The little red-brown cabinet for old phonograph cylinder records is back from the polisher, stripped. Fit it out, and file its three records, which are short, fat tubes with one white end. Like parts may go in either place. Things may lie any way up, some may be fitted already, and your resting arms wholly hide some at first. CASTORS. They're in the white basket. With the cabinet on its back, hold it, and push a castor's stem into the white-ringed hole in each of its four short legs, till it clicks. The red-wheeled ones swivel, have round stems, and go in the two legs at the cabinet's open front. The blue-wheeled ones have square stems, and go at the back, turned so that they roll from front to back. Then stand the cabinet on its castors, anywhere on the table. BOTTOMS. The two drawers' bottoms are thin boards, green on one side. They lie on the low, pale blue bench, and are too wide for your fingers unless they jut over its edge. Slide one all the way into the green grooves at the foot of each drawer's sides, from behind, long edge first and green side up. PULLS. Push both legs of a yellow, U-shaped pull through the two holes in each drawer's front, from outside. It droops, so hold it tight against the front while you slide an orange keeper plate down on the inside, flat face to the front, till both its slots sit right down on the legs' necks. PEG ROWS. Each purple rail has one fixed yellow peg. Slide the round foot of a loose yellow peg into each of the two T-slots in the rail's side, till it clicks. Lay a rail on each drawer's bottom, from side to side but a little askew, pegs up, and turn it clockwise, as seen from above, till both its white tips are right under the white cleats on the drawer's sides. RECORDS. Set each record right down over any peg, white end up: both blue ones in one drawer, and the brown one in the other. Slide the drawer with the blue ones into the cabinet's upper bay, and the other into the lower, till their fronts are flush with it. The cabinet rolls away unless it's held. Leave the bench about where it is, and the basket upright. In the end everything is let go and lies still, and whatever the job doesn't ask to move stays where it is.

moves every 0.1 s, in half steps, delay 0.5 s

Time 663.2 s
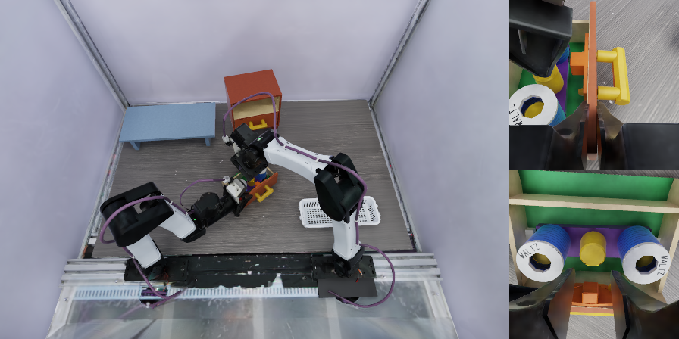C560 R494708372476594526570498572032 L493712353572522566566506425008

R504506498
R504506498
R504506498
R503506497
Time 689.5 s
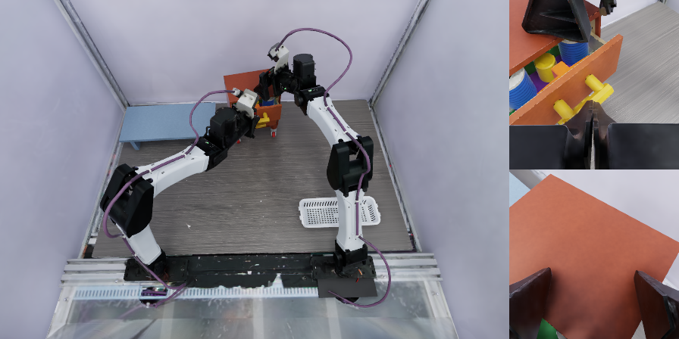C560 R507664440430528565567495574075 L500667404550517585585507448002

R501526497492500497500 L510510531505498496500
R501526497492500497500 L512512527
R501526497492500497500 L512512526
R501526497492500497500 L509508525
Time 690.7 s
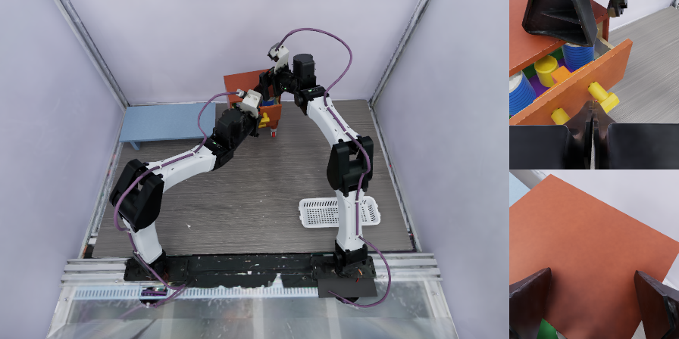C560 R507664440430528565567495574075 L501671408546516587588507452002

R501526497492500497500
R501526497492500497500
R501526497492500497500
R501526497492500497500 L498500501
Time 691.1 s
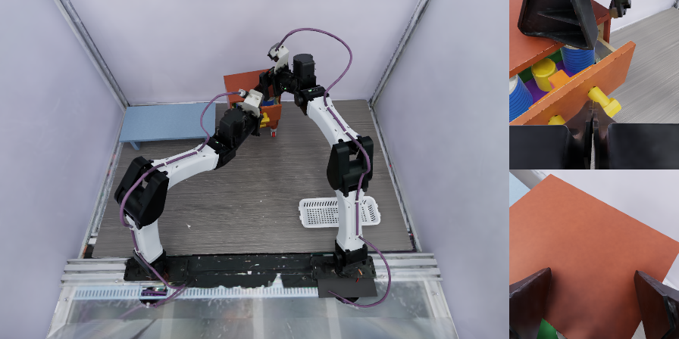C560 R507664440430528565567495574075 L502672410546516588588507453002

R501526497492500497500 L496502506
R501526497492500497500 L493504510
R501526497492500497500 L492506512
R501526497492500497500 L495508513
R501526497492500497500 L499510513
R501526497492500497500 L500510515
R501526497492500497500 L501508517
R501526497492500497500 L500508520
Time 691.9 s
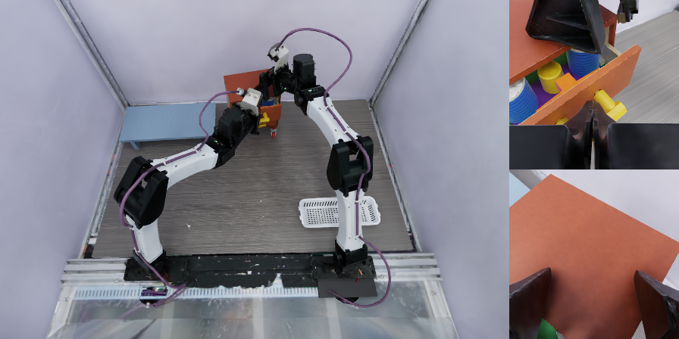C560 R507664440430528565567495574075 L501671411545515588589507454002

R501526497492500497500 L497510523
R503526497492500497500 L494510525
R503526497492500497500 L492512526
R503528497492500497500 L490514526
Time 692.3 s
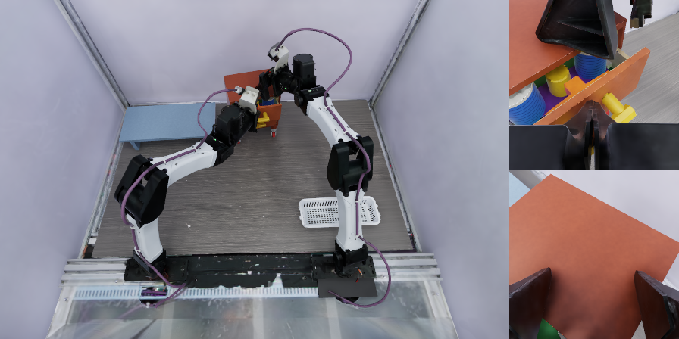C560 R507664440430528565567495574075 L500671413545514588589507454002

R503526497492500497500 L490516526497500503505
R503528497492500497500 L489518525495500504505
R503526497492500497500 L487520525496500506500
R503526497492500497500 L489522518494498507500
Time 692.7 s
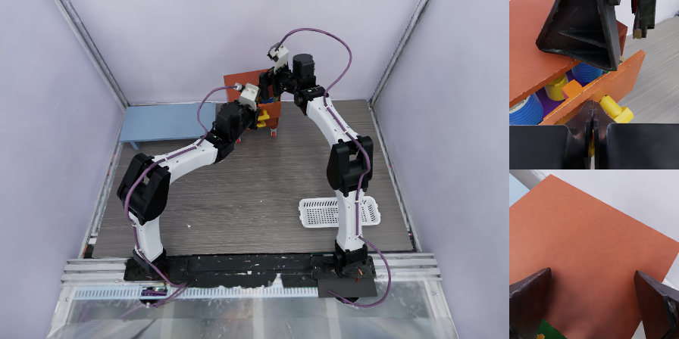C560 R507664440430528566567495574075 L500670416546513588588506453001

R503528497492500497500 L489522518494498507500
R503528497492500497500 L489524518494498507500
R503528497492500497500 L489524518494498507500
R503528497490500498500 L488524521494498507500
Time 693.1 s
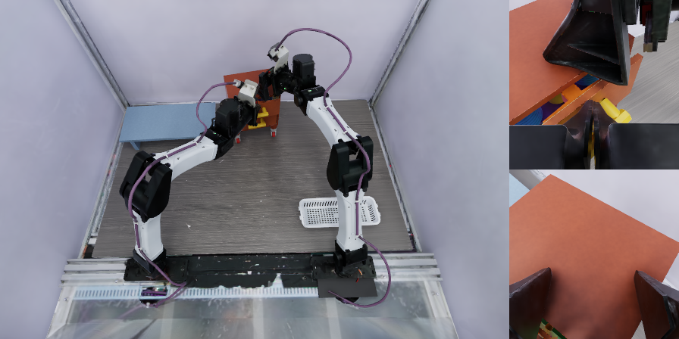C560 R507664440430528566567495574075 L500669419547512588588506453002

R503528497490500498500 L488526521494498507500
R503526497490500498500 L487526519494498507500
R503528497492500497500 L487528515494498507500
R503528497492500497500 L489528509494498507500
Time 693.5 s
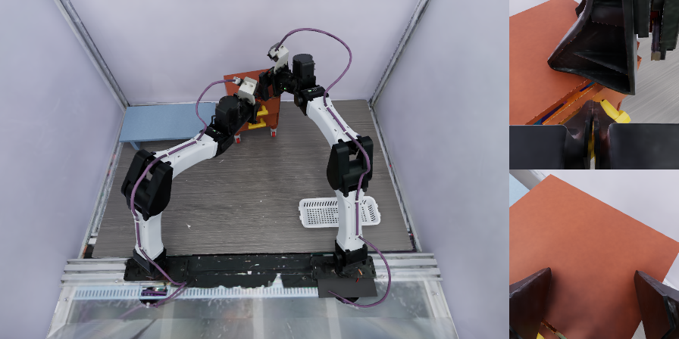C560 R507664440430528566567495574075 L500669421547512588588505452002

R503526497492500497500 L490530507494498507500
R503526497490500498500 L490530507494498507500
R503528497490500498500 L490528507494498507500
R503526497492500497500 L490528507494498507500
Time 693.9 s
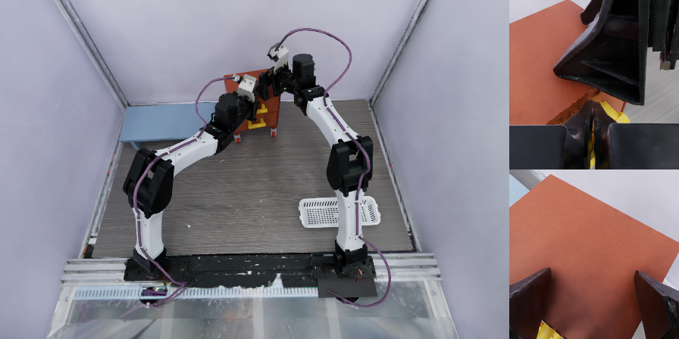C560 R507664440430528566567495574075 L499668423547511588588505452002

R503528497492500497500 L491524504494498507500
R503526497492500497500 L492516501496498506500
R505526496490498498500 L494506501
R505526496490498498500 L496500502
R505528496490498498500 L496498502
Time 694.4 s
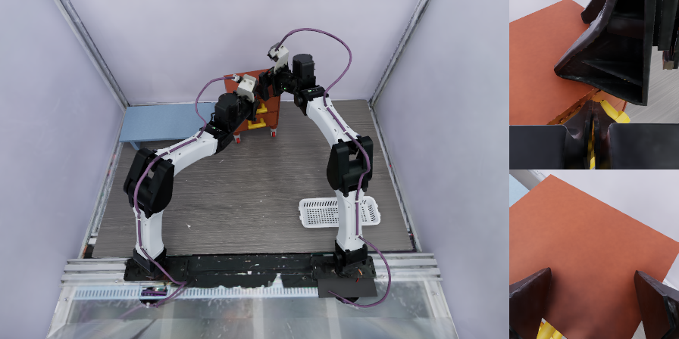C560 R507664440430527566567495574075 L499669424547512587588505452002

R505528496490498498500 L498496501
R505526496490498498500 L498494501
R505526496490498498500 L498494501
R505528496489498496500 L498494501
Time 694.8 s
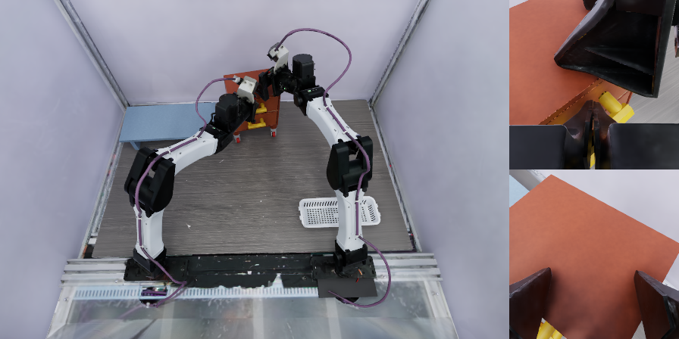C560 R507664440430527566567495574075 L498672424546516587588506452002

R505528496489498496500 L498496501
R505526496490498498500 L498496501
R505526496490498498500 L498496501
R505528496490498498500 L498496501
R505526496490498498500 L503492492
R505528496490498498500 L506486484
R505526496489498496500 L506480480
R505526496489498496500 L507474473
R504526494490498498500 L502470455
R504528494490498498500 L497464440
R504526494490500498500 L491460423
R504526494490500498500 L495458410503508497500
R505514496493500499500 L493466407503512497534
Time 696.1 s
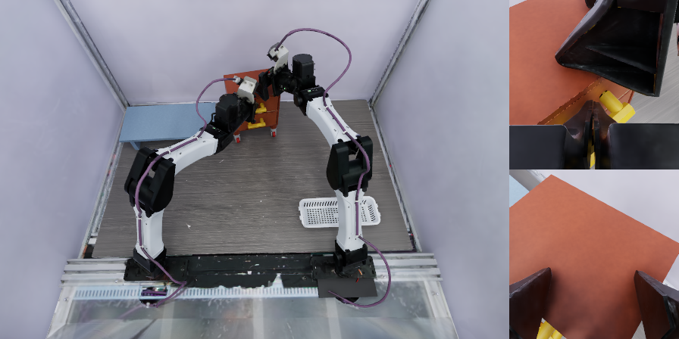C560 R507664440430527566567495574075 L498673424545516588588507453002

R505502496494498501500 L495476406500514496534
R505492496496500502500 L485486404500514496540
R505482496497500503500 L474490404500514496540
R505480496 L483490420502514495536
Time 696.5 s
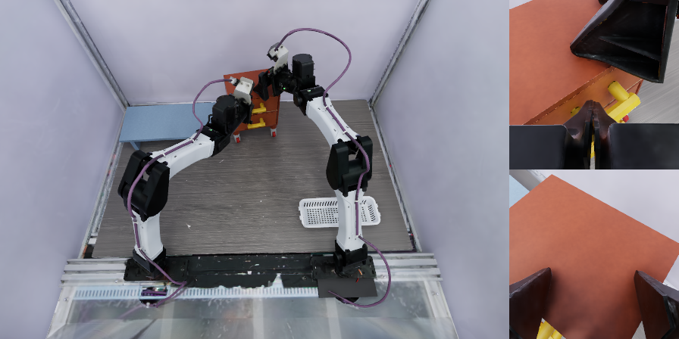C560 R507664440430527566567495574075 L493670421541517590590508458002

R505468498501500506500 L482486421504514494532
R504458498505500506500 L478486418504512494516
R504458498505500506500 L484496426502512495510
R504446498508498507500 L496490447502512495500
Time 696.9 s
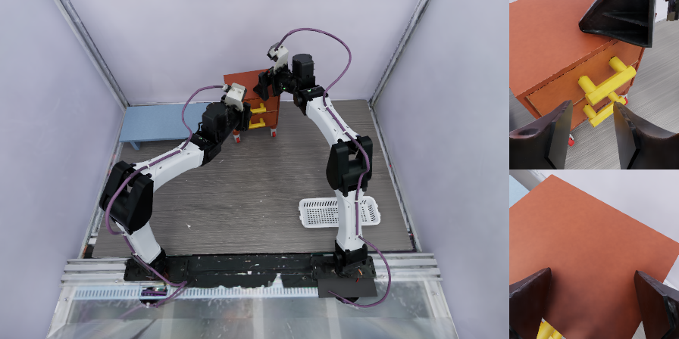C560 R507664440430527566567495574075 L487668410540518590590509458049

R505434498510498508500 L510490469502512495500
R521430484510498508505 L515504476501512497500
R538426467513498509505 L516508477499512498500
R554424449513498509508 L516508477499512498500
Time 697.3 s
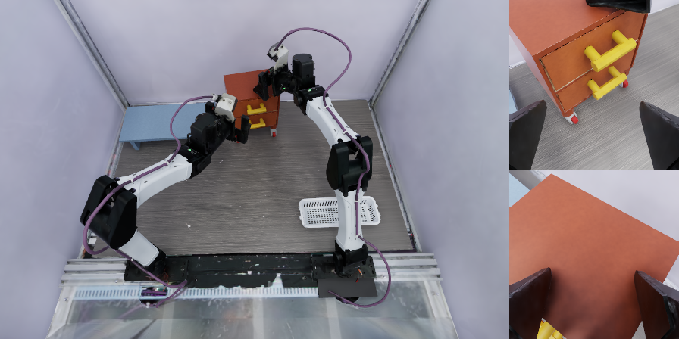C560 R507664440430528566567496574075 L481668400540518590590509458090

R572420437512498508505 L517504479498512496500
R581416431511498506507 L516494482502510495500
R589416435510500508500 L514488487502508495500
R575416457512504508500 L509488491503504497500
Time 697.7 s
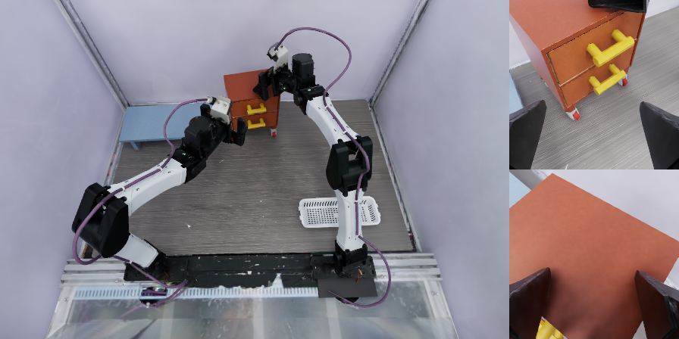C560 R507664439430528565567496574078 L479666398540516590590508458090

R572414461514504507500 L505494498
R566414466517504508500
R560398462524502509500
R546360475535502510500 L502504499
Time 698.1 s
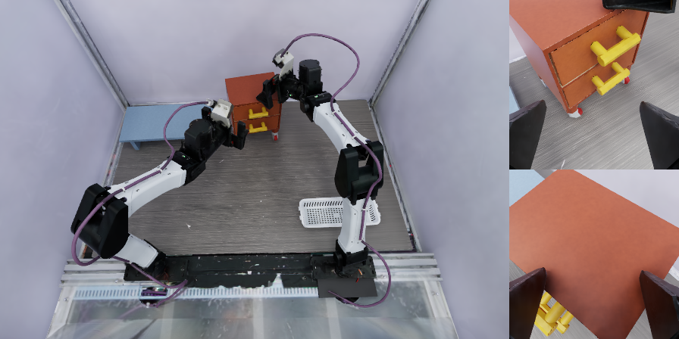C560 R511664430427529562564497577086 L480668396544517588589508455090

R533334490545500512500 L502504499
R522332499550500513500
R521344504547500512500 L500504500
R520352506544500511500 L499504503
